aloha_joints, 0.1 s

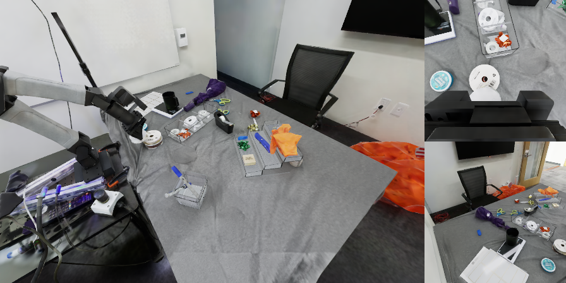R joints -1 67 35 -31 -2 -4, 229 -2 101, 46 3 -89, 6 -100 0, 33. Camera 192 -728 610, 39 62 -67, 81 -58 -6
[-0.022, 1.162, 0.613, -0.542, -0.039, -0.075, 0.45]

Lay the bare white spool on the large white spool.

[-0.017, 1.147, 0.616, -0.535, -0.045, -0.078, 0.40]
